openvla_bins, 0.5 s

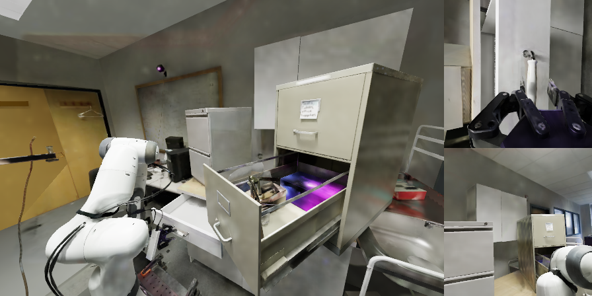R -295 539 885, 70 25 67, -18 97 -17, 40. Camera 639, -5 -97 -24

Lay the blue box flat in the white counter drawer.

125 98 116 124 140 136 123
